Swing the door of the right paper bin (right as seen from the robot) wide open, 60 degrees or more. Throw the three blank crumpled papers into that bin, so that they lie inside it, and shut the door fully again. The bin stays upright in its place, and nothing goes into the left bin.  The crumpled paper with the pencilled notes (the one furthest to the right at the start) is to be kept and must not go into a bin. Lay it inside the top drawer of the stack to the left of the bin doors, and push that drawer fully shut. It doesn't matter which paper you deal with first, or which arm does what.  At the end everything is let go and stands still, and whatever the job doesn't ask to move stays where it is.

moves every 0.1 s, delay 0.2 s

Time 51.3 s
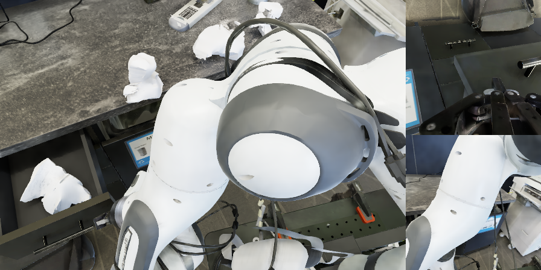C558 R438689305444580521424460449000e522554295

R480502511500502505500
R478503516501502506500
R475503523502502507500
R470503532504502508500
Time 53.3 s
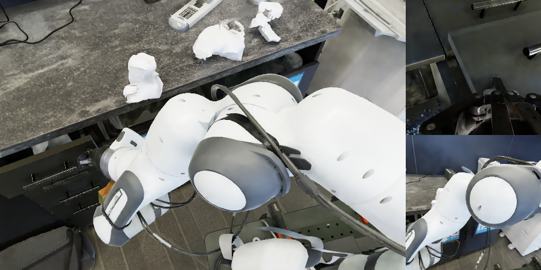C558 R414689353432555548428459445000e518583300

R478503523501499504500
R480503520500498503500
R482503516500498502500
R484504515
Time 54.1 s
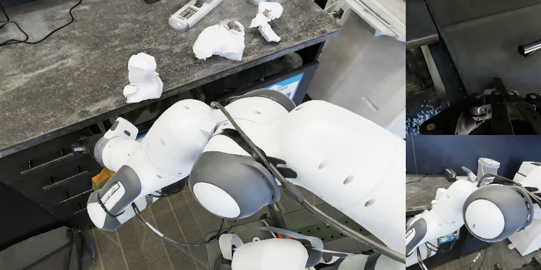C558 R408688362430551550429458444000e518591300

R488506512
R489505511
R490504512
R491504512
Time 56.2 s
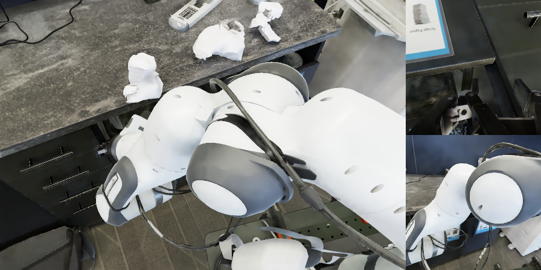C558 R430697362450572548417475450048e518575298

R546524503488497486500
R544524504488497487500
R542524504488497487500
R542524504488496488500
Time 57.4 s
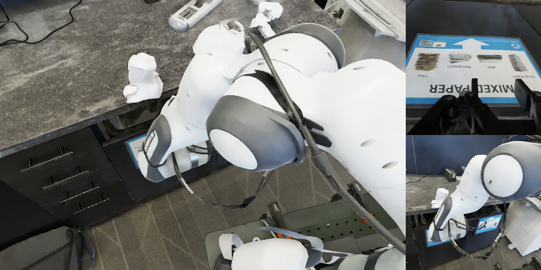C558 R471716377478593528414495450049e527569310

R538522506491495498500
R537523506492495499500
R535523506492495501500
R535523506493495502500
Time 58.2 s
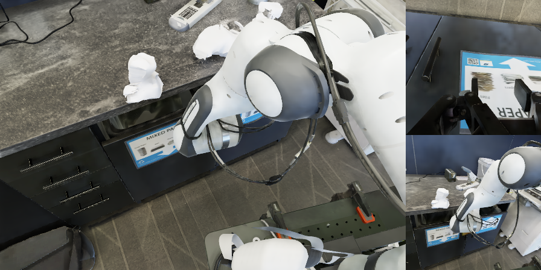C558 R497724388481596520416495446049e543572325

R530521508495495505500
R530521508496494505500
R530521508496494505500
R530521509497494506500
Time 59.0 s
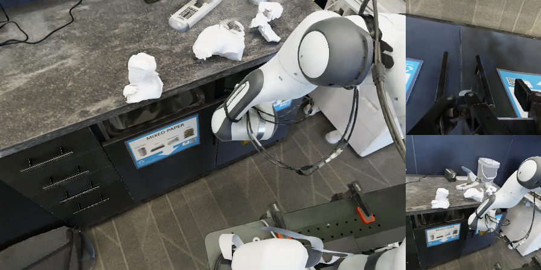C558 R524733396477596515421491439049e568578338

R519526526512493505500
R513525527513494505500
R502526530512496505500
R493525531510497505500
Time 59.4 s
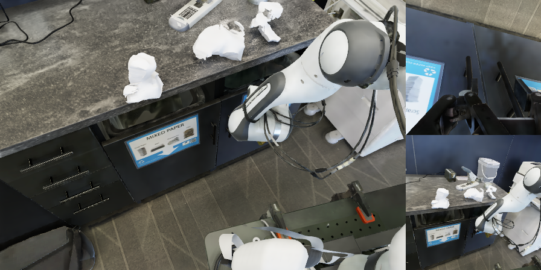C558 R536739402474594522426496432049e579586341

R487521529508498505500
R483518527506498504500
R482516524505499504500
R483515521504499504500
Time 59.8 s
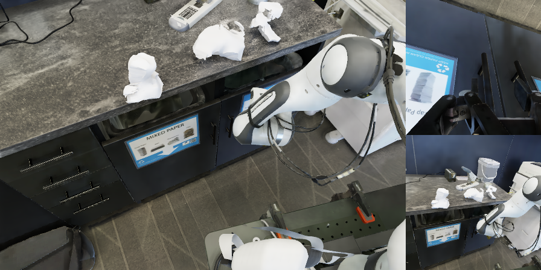C558 R537745408473592528428500430049e582595341

R485513516502499503500
R485512513501499503500
R486511511
R486511510
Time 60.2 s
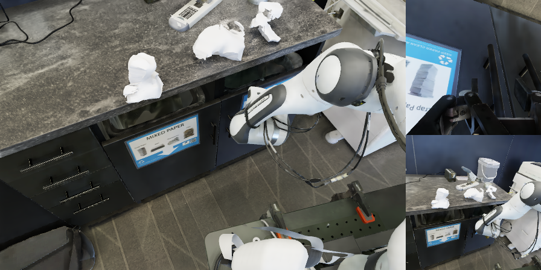C558 R535747413472591531428501430049e581600340

R486511510
R486512509
R487511508
R489510505
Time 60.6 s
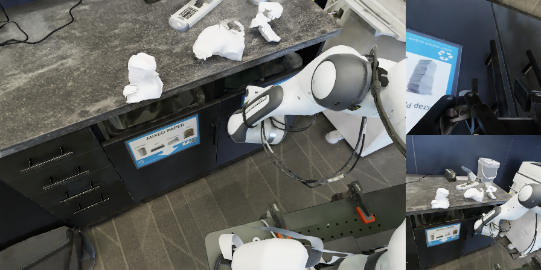C558 R533748415471591531429502430049e580603339

R491508504
R492507502
R493507502
R493507501499500503460
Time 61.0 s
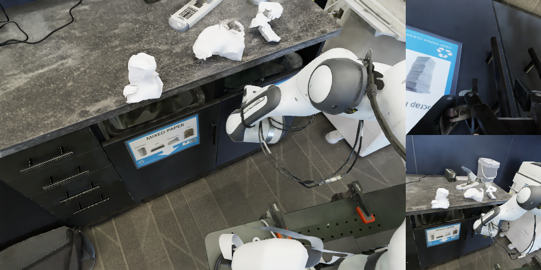C558 R532748416471591531429502430049e579604339

R493507501499500503460
R494506501499500502460
R498504501499501502464
R500502501500501501474
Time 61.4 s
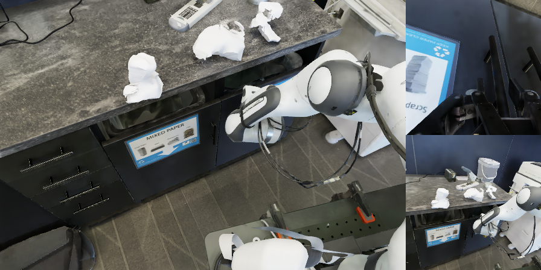C558 R531749417470590531430501429031e580605339

R500500501500501501483
R502499502500501500486
R502499502500501500486
R502499502500501500486
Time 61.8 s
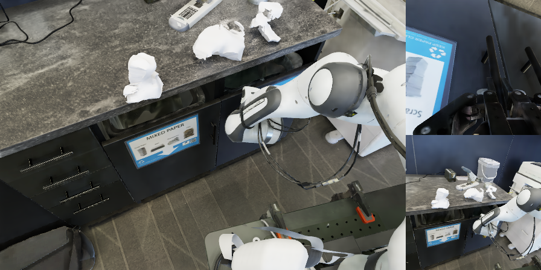C558 R530750416469590530430500429014e580607338

R502499502
R502499502
R502499502
R502499502
R502499502
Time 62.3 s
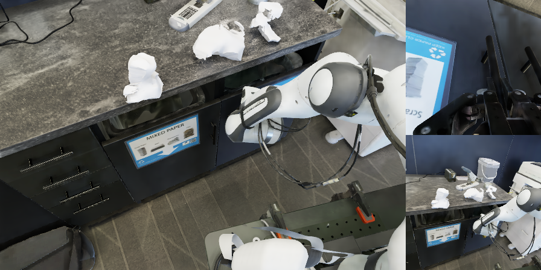C558 R530750416469590530429499429014e581607338

R502499502
R502499502
R502499502
R502499502
R502499502
R502499502
R502499502
R509499489501496500490
R517499476501492500490
R519499472501491500490
R526499462501488500490
R532499455501486499490
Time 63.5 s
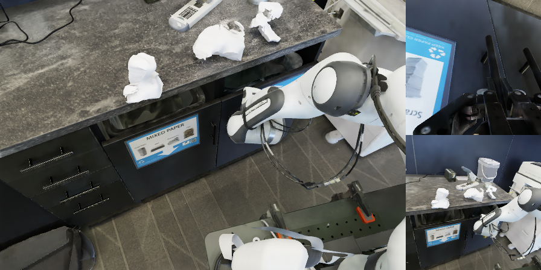C558 R531750415467590529431499428013e583607339

R532499458501487499490
R536499455501486498490
R539499453501485498490
R536499459500487498490
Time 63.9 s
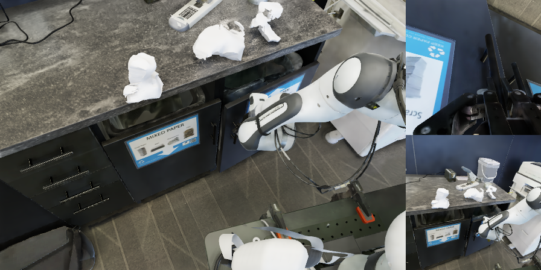C558 R536750406462589527439498421013e595605339

R539499458501486498490
R542499458501485498490
R538498464501487498490
R541498464501487498490
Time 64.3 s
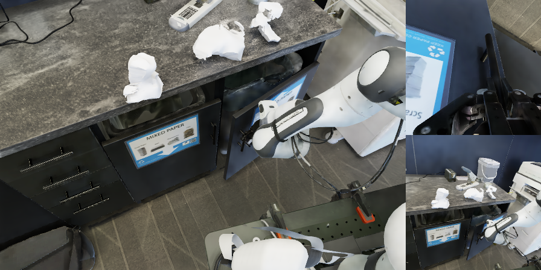C558 R544750396459589522449498414013e606603338

R543498464501486498490
R539498469500487498490
R542498469500486498490
R545498469500485499490
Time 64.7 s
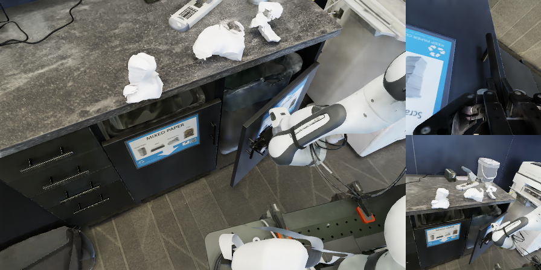C558 R552750388457588519458499409013e616602335

R540498474500487499490
R543498474500487499490
R545498475501486499490
R539498479501488499490
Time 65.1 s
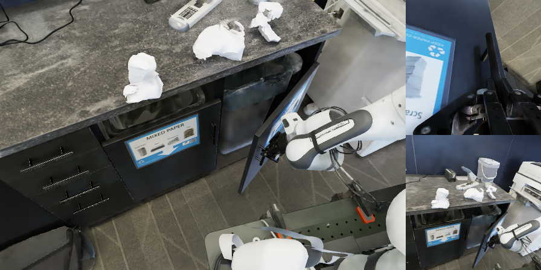C558 R562750380454588514469499405013e628602330

R542498480501487499490
R545498480501487499490
R539498484501488499490
R542498484501487499490
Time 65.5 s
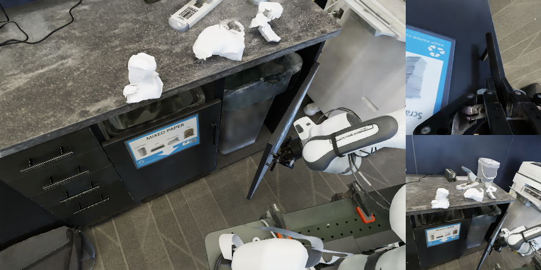C558 R573750374453588508480499402013e639601322

R544498485501487499490
R538498488501488499490
R541497489501487500490
R542497490501486500490
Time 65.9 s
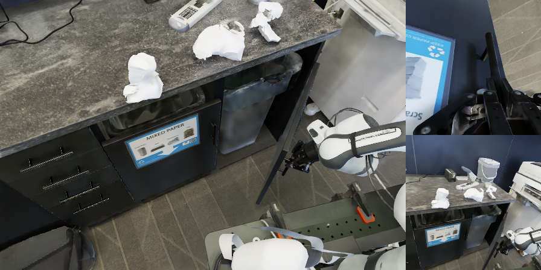C558 R586750368452588502493498400013e649601313

R535497493502488500490e511492488
R537497494502487500490e509491490
R538497495502487501490
R531497497501488501490
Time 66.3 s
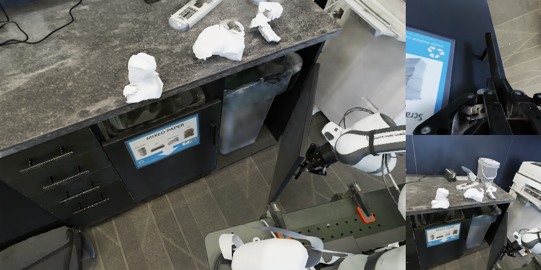C558 R598750364452588496504498400013e655600307

R533497498502487502490
R535497499502487503490
R528497500502489503490e501495500
R529497502501488503490e499496503
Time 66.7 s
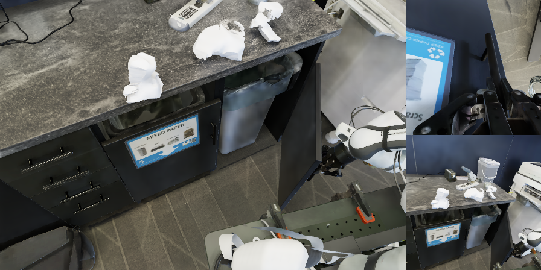C558 R611750362454588491516498401013e657599303

R526497503501488503490
R524497503501488503490
R513497504502491503490
R508497504502493504490
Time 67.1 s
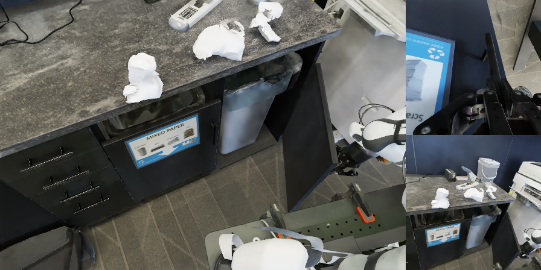C558 R622750361455588486525497403013e658598302

R503497504502493505490e495498509
R501497504501494505490e494498510
R500497504501494505490
R498497504501494504490
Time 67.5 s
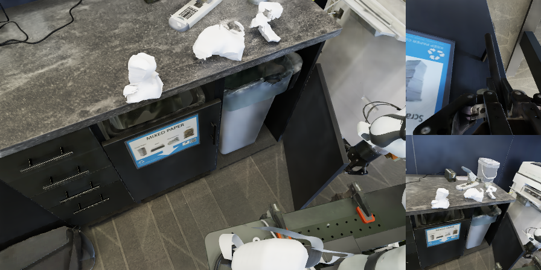C558 R629750362456588483531497405013e658598302

R497497504501494504490
R496497504501495504490
R495497503501495504490
R494497503501495504490e493495513
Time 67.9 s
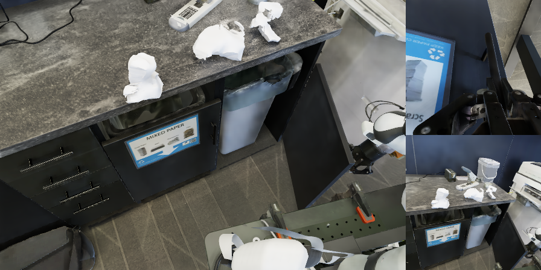C558 R634750362456588482534498406013e658599302

R491497503501496504490e493495512
R489497503501496504490
R488497503501496503490
R488497503501496503490
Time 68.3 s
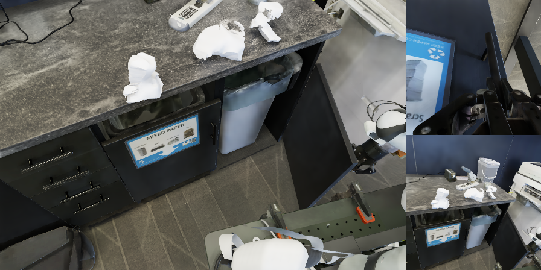C558 R635750362455587481536498407013e657599303

R487497503501497502490
R487497502501497502490
R486497502501497502490
R486497502501497502490
R486497502501497502531
R486497502501497502531
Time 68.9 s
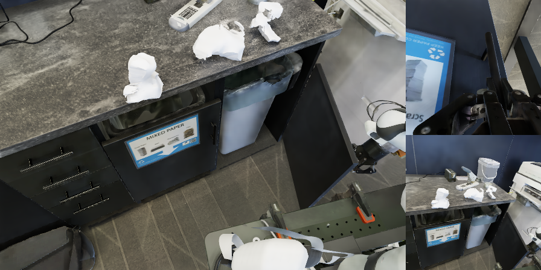C558 R636750362455587481536498407013e657599303

R486497502501497502530
R486496503501497503521
R489496503501497502512
R494495502
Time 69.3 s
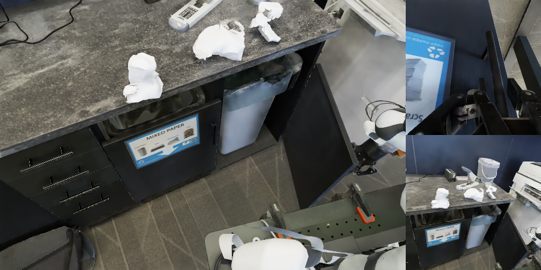C558 R634751362455587480537498407041e656599304

R498495501
R501496499
R501497497
R500498496
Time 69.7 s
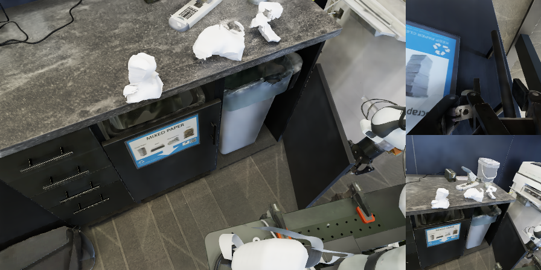C558 R632750364454587480539499408044e655598306

R498498497
R497499498
R498499500
R505488503
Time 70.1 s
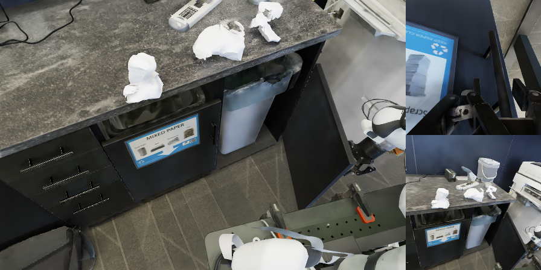C558 R632750363455587479540499408044e655597306

R511477506
R515462511500503499500
R516449514499503498500
R512437518496505495540
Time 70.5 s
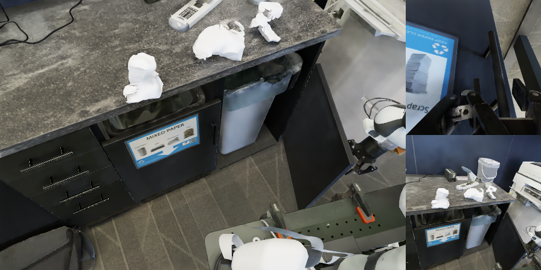C558 R634747364455587480539499408044e656595306

R507428520493507493540
R498424523491511489540
R492423525489513486532
R477427523489513484523e464427524
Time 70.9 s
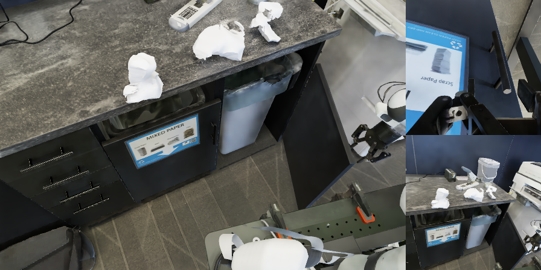C558 R639729372459590483532497405065e655580307

R465431521489512484514e456431526
R453439517490510485505
R448446514491509486500
R452457509493508488500
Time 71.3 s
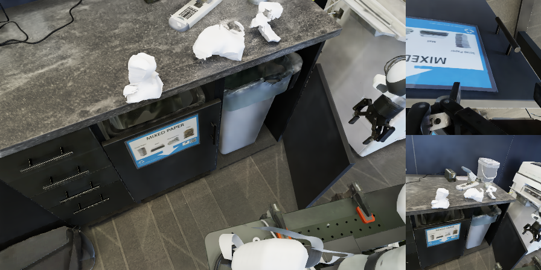C558 R630709381469593481520487403088e647562312

R457465506495506491500
R462471505497506493500
R474479504498505495500
R472480506499505495500
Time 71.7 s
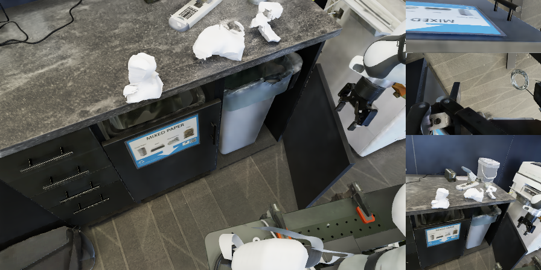C558 R615697384476594477514480403088e636550316

R467480508499504496500
R460478511499504496500
R467481510499503496500
R465480510500503496500
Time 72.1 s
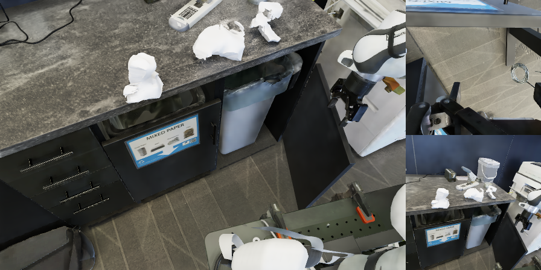C558 R606692384479595476511478403088e631545317

R464479510500503496500
R459478510500504496500
R467481509500503497500
R465481509500503497500
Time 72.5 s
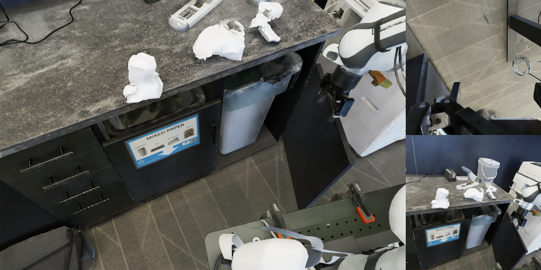C558 R595688385481595476509478403088e626542318

R463480509500503497500e476488504
R458479510500503496500e474488505
R466482510500502496500
R464481509500502496500
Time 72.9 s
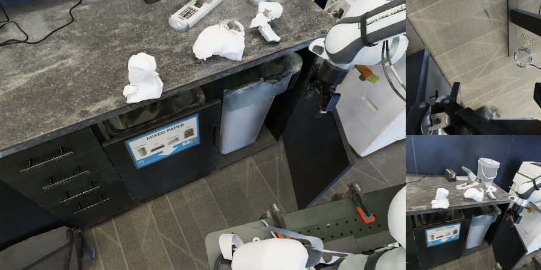C558 R584684386481595476508477403088e620539319

R462481509499503497500
R458479508499503497500
R467482507499502497500
R465481507499502497500
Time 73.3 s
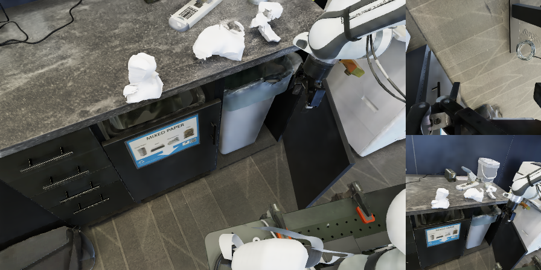C558 R573680388483596477507478403088e614537320

R463480507499503497500
R458478508499503497500
R466481507499503497500
R464480508499503497500
